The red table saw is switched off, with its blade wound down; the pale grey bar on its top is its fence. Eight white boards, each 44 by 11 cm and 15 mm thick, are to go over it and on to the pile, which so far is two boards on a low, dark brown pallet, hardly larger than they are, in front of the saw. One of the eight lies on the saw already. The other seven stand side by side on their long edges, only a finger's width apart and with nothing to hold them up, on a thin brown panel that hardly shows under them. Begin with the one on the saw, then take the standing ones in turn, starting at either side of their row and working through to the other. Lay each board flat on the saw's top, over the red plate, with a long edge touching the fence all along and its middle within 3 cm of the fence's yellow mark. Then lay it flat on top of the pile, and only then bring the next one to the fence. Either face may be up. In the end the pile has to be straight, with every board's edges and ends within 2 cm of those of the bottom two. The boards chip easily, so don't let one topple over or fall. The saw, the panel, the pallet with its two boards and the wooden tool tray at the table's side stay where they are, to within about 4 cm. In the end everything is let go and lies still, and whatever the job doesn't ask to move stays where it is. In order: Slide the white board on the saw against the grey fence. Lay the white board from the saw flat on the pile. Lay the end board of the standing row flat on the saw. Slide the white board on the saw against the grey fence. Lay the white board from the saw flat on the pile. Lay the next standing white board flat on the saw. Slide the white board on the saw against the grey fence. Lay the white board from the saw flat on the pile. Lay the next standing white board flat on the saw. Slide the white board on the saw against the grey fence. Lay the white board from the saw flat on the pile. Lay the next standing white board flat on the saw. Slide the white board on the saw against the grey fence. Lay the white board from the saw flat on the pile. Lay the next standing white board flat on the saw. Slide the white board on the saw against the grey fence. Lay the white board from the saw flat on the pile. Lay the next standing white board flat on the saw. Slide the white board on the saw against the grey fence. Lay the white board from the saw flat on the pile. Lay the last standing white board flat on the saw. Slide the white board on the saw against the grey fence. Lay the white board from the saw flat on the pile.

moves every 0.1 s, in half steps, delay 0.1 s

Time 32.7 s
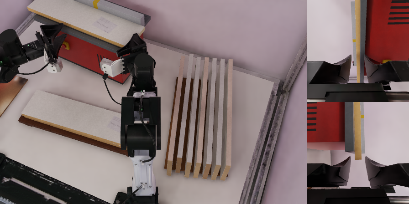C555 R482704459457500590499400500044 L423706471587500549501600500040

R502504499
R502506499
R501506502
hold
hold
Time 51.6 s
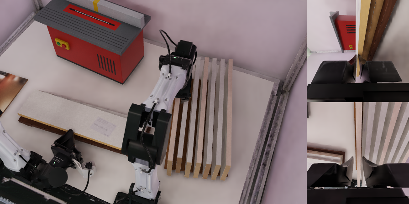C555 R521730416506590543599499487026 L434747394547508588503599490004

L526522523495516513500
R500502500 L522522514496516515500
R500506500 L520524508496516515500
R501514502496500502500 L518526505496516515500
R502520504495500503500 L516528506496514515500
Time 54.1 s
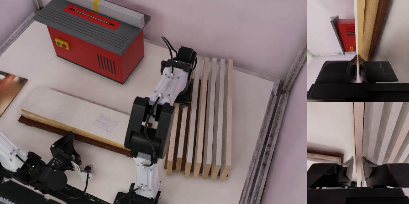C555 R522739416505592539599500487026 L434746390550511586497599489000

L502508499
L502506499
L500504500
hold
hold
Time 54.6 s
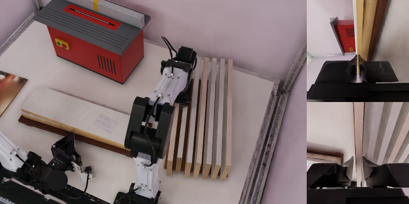C555 R522739416505592539599500487026 L434747390551513585496599488000

hold
R500498500500500500475
R500498500500500500475
R500498500500500500484
R500498500500500500486
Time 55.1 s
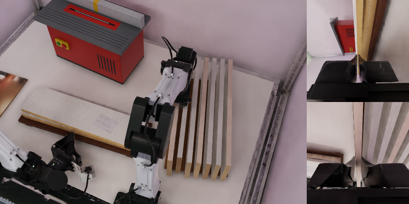C555 R522739416505592538599500487015 L434747390552513585496599488000

R500498500500500500486
R500498500500500500486
R500492504
R500486509504500500490
R501466515510500497490
R501446524515500495490
R499410529525502488490
R494376534536504483490
R489336532547506473490
R492350530543506475490
R492334524545508469490
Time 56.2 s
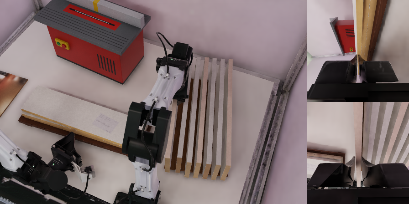C555 R519728417511588546599495486015 L434747390552513585496599488000

R490330520543510466490
R486320511543512460490
R490346511540510468490
R491334513543510464490
R492328511544512461490
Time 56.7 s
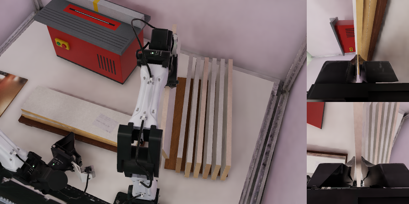C555 R513708418523578558597483484015 L434747390552513585496599488000

R499356512536512465490
R485342516541510460490
R484334512544510457490
R495354509539512461490
R482348518540508459490
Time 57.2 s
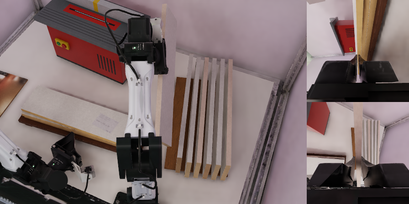C555 R506689419536565567593466484015 L434747390552513585496599488000

R480350518540510454490
R467346525538508444490
R451346532539502442490
R453362536535502443490
R461374534533504444490
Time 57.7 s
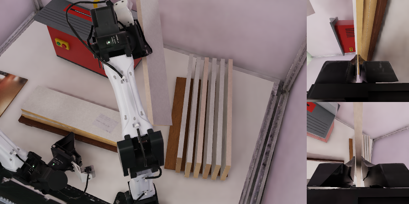C555 R493673423543548576583446488015 L434747390552513585496599488000

R476386529533508453490
R471390532536504459490
R464390535535502461490
R464394535536502465490
R453400540535498467490
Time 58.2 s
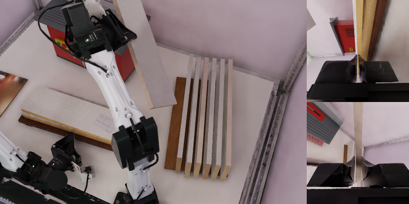C555 R482667430545534583568427493015 L434747390552513585496599488000

R447406543534496468490
R450410539533498471490
R446418544531496472490
R442424546531494472490
R441426544530492475490
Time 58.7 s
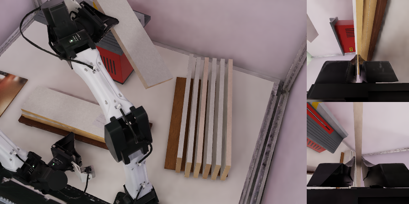C555 R468663440539522590553416497015 L434747390552513585496599488000

R439430545531490476490
R435434545529488477490
R434438547530488479490
R428444548530486479490
R422444551530482479490
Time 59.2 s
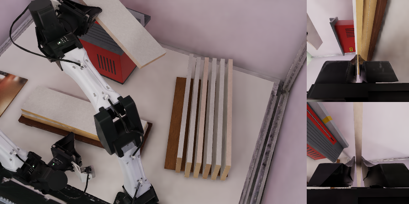C555 R455663450532511594537407499015 L434747390552513585496599488000

R420442550531480481490
R444432531529484491490
R445432529532484493490
R445424529535484494490
R440420533538484495490
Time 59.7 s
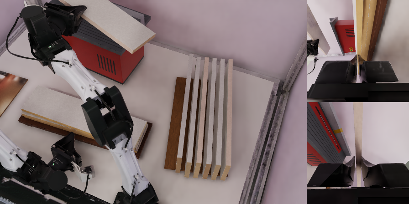C555 R443670460522507597521402503015 L434747390551513585496599488000

R434438534538484495490
R433456532536484496490
R451446519534486501490
R468450507534490506490
R482454500534494510490
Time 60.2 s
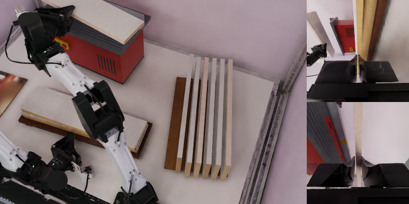C555 R432678468514503599510401502015 L434747390551513585496599488000

R490462494535496512490
R492474493530498512490
R490484494529496510490
R490486494528498511490
R488488494528496511490
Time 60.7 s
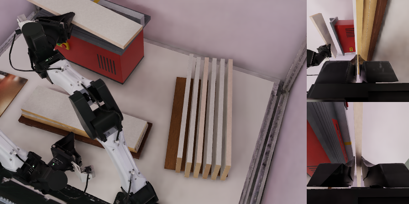C555 R431687469513501599508400500015 L434747390551513585496599488000

R487488495525496510490
R487492495521496507490
R483496497520496504490
R483498497516494501490
R483494497516494501490
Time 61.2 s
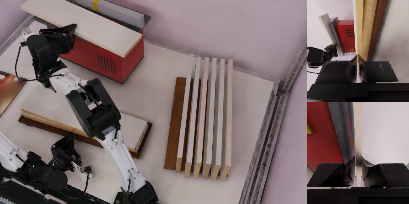C555 R430701469513504599503400503015 L434747390551513585496599488000

R483486497514494502490
R485464496519496507490
R485470496515496504490
R488478497514496502490
R486484498512496501490
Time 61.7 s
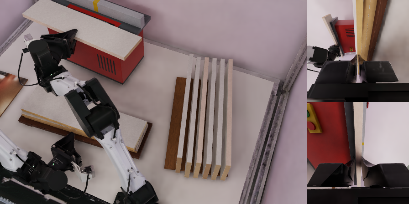C555 R430704469512504599501400504015 L434747390551513585496599488000

R485488496512496501490
R486494498509498500490
R486494498509498500490
R486500498506498499490
R486506498505496497490
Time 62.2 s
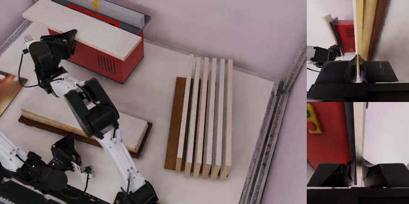C555 R430705469512503599500400503015 L434747390551513585496599488000

R486506498
R487506500
R487504500
R488504499502498499540
R488504499502498499540
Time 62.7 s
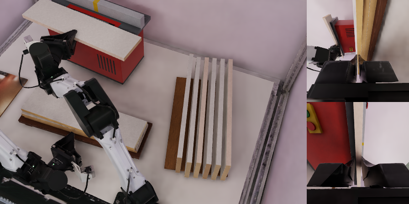C555 R430705469512502599500400502018 L434747390551513585496599488000

R488504499502498499538
R488504499503496501505
R490504498
R493502499
hold
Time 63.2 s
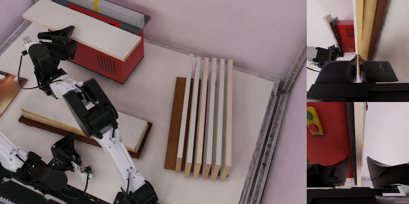C555 R428705469510501599500400501056 L434747390551513585496599488000

hold
hold
R500504500
hold
hold
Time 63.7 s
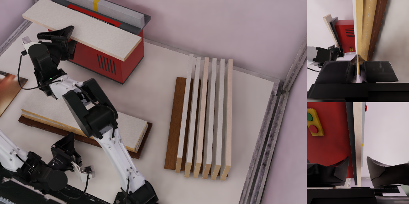C555 R428705469510501600500400500056 L434747390551513585496599488000

hold
R500500491
R498500483
R505498460
R513484438503498501500
R532466423504494505500
R550456414505492506500
R551456427506492508500
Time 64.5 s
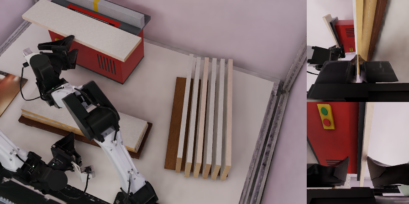C555 R430711459506505600495400505057 L434747390551513585496599488000

R562450439510488511500
R568444447511482514500
R579446447511478514500
R561442466513484514500
R566442475514484515500 L499494503
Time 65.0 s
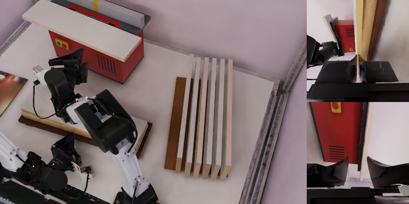C555 R442711446496507600493400506057 L434747390551513585496599488000

R567450477513480514500 L497486504
R581464466509476509500 L497478504
R566458475510482511500 L497478504
R563448479512480512500 L495458509
R561454480511476510500 L492440515496502497500
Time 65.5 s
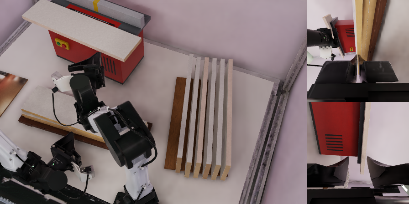C555 R454708441486505599496400504057 L434746390551513585495599488000

R578468474508472507500 L487424519
R564466480510478506500 L493438517
R557464486510476506495 L490438525498506501500
R555472489507472505495 L487438537501506506500
R572478488506470504500 L483426548498508505500
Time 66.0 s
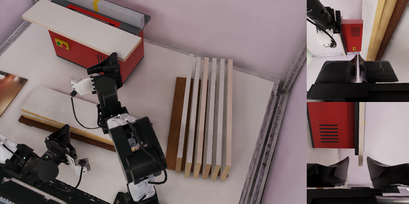C555 R467708438472504596497400503052 L431736393552512584495599489000

R561472488506478504500 L497432535495508498500
R548472499506476504495 L498432538494510496500
R540478510505474502495 L496442546496512502500
R560486518503474501500 L489440561497512504500
R553486517503484501500 L496448546497512499500
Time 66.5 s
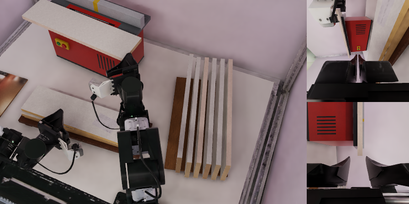C555 R483707438464503593499400503048 L427723402553513584495599488000

R534478524505484502500 L500448547497514499500
R522464532509484500500 L501456553498518501500
R532458543512486501500 L496452571499518503500
R534460535511492499500 L499458554497516499500
R526462527509494500500 L505460551498518501500
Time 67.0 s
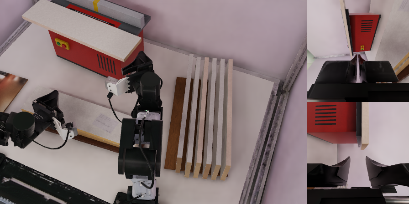C555 R490709444458505591499400505048 L423713414554512583497599487000

R512462521509494500500 L508468554500520504500
R516462524509496500500 L506466568498522505500
R519468522509500500500 L504468554498518501500
R519472516507502501500 L511466550499522498500
R515470508509502500500 L520466555499524498500
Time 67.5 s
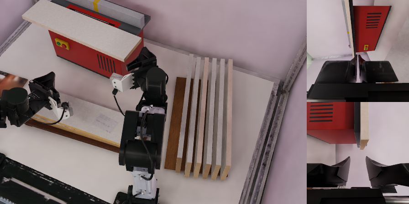C555 R491709446455504589499400504048 L421710425556514582494599487000

R514466506509504500500 L519462573499524498500
R514466506509504500500 L516460557500518496500
R515468508507504501500 L530450552500522491500
R514470506507504501500 L538446555502524490500
R512478506 L540446574502524490500
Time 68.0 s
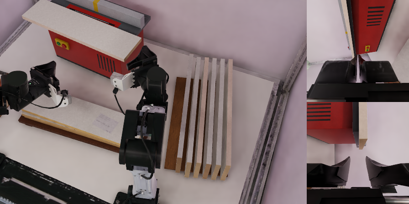C555 R492706447455502589499400501048 L421709438559518578490598485000

R505490502 L538452584502518490500
L545458567504520489500
L549456552506522488500
L544452541506520486500
L536442529508516485500
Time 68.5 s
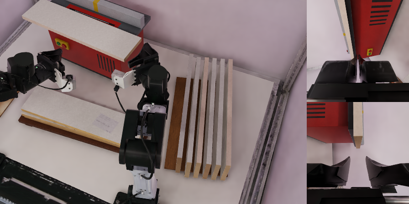C555 R492705447456501590499400500048 L423711452560523577486597482000

L534440526509514482500
L533442522509512482500
L530446526510512484500
L526448525508510485500
L526444525510510484500
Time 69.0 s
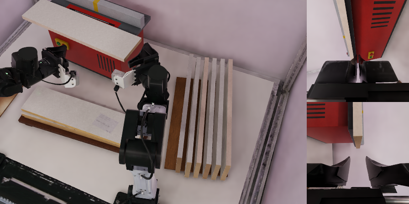C555 R492705447456501590500400500048 L426711456562523575486597482000

L524442522510510484500
L526442521510510484500
L525446519510508484500
L523444516510508484500
L519444513510508484500
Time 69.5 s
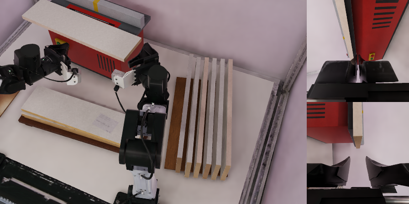C555 R492705447456501590500400500048 L427711458562523575486597482000

L516444510510508484500
L516442510510508484500
L516442510510508484500
L515444508510508484500
L512448507508506485500
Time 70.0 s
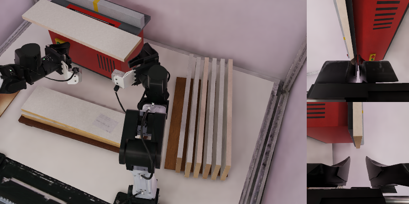C555 R492705447456501590500400500048 L428709460564520574489598484000

L510466502506504490500
L506484499502504495500
L502494499
hold
hold
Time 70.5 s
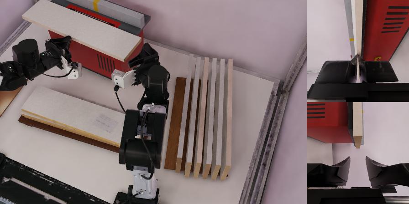C555 R492705447456501590500400500048 L430705460567515573493599487000

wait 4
L496502500
L496502500
L496502500
hold
hold
L501500502
L503500507
L511500519
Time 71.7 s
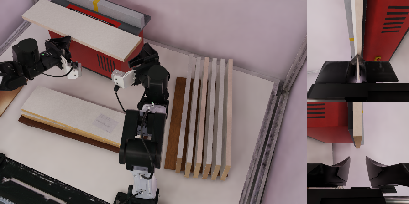C555 R492705447456501590500400500048 L430704460567515573493599486000

L519498531500498500500
L530504543
L538518551497498504500
L539524553
L538522551
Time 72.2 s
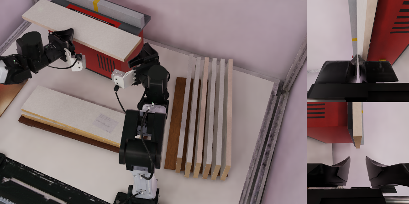C555 R492704447456501590500400500048 L433702467565513575495599487000

L534518543
L532518538
L526520527
L523524520498504505500
L517526512498504505500
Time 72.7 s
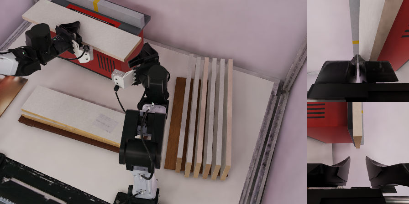C555 R492704447456500590500400500048 L437701475564512576496599488000

L514528506496502506500
R497500504 L512528503495502504500
R493500508 L512530503495502504500
R484500519 L506528495495502504500
R480502527 L503528488495502504500
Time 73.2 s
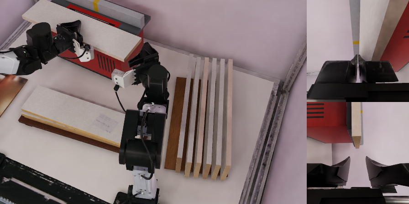C555 R492703448456499590499400499048 L437701475564512576495599488000

R468510540 L490526465495502504500
R462522549494502501500 L479524443495502504500
R466532550491504500500 L463526438497508504500
R471532545491504500500 L459522438500514500500
R482532535491506500500 L459520464507526497540
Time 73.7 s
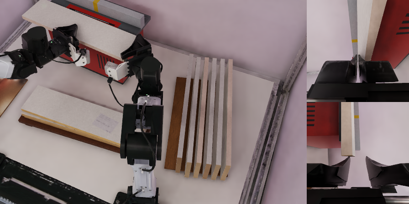C555 R486700454454497589499400496048 L434702470565513575494599487000

R484534527491504500500 L464518486512534492540
R484536519491502500500 L471516500512532492534
R485536514488500499500 L477552502503530501500
R485534510490498498500 L490558494500530504500
R486534509491498500500 L492560493498528505500
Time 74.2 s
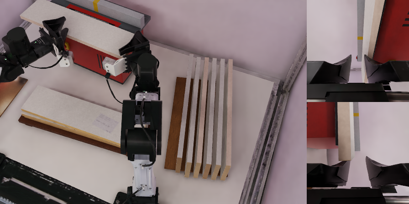C555 R485700457457497590499400496048 L426697470577500564501600499040

R486534507491498500500 L491562495496526506500
R486534507491498500500 L494564496495524507500
R487532506491498500500 L495566498495522507500
R491524504493498499500 L495568498494520505500
R501512502 L496570495492516506500
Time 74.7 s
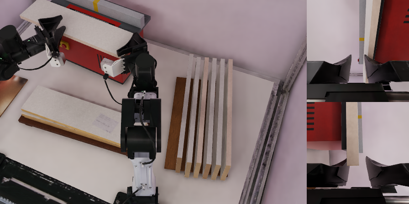C555 R483704458456500590499400500048 L423697471584494554504600505040

R507502501 L499570494488512508500
R506498499 L501570493485508510500
R506498499 L500572496483504510500
R506496499 L500570496483502510500
R504496500 L500570496483502510500
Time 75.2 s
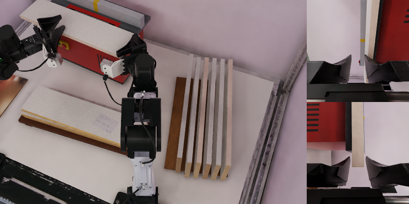C555 R483705458456501590499400501048 L423697471586492551505600507040

R504496500 L501570497483502510500
R502496499 L502568499481502511500
R500496500 L503566501480500510500
R500496500 L503562501478500510500
L503562501478500510500
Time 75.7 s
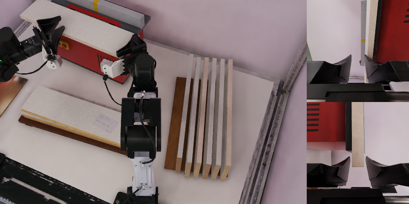C555 R483705458456501590499400501048 L423697470586490550506599510039

L502560504478500510500
L502560504478500510500
L504560503478500510500
L504560503478500510500
L504560503478500510500
L502560504478500510500
L502560504478500510500
L504560503477500511500
L504560503477500511500
R500500500 L500500500500500500500
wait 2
L500504500
L500500500498500501461
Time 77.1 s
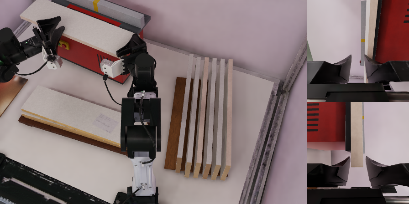C555 R483704458456501590499400501048 L423697470586490550506599511039

L500496500498500501461
L498480496500498500473
L494440492506496495500
L485438474501488497500
L476436460497482499500
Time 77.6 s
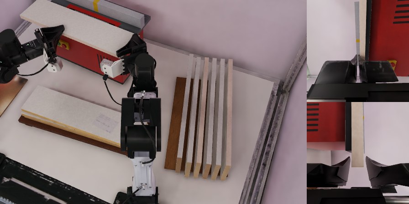C555 R483704458456501590499400501048 L422702470586498551501600503000

L469438449496474500500
L471438439496470500500
L485452450497468499500
L496464464497466499500
L511482481498464496500
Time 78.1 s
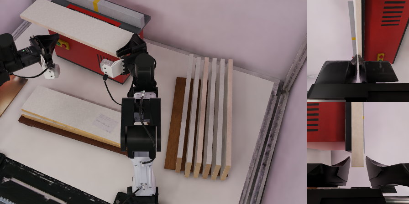C555 R483704458456501590499400501048 L421705459579513560491599490000

L520492490498464496500
L524484499503466492500
L524474508504468489500
L519442522511474481500
L521414530517480476500
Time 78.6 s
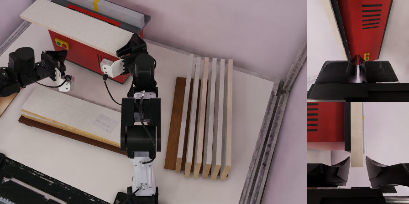C555 R483704458456501590499400500048 L424721456566531568479595476000

L525388539521486470500
L531376541525492468500
L532374540525496468500
L532378538525496468500
L527378534525498468500
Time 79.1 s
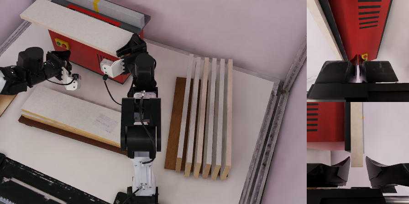C555 R483704458456501590499400500048 L427722460563532571480595475000

L525376533525498468500
L525374533525498468500
L527372534525498468500
L526376527526500470500
L525380524524500471500
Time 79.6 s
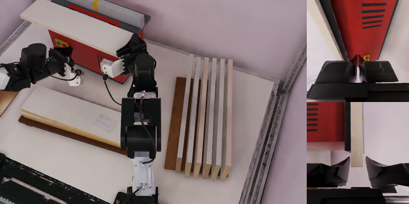C555 R483704458456501590499400500048 L428721463562531572481595475000

L522382523524500471500
L523382520524500471500
L520382519524500471500
L519384516524500471500
L519384516524500471500
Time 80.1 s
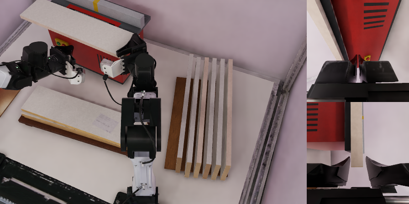C555 R483704458456501590499400500048 L429720464562531572481595475000

L519384516524500471500
L519384516524500471500
L518390514523500474500
L511408510520500477500
L504432505516500481500
L500454500512500488500
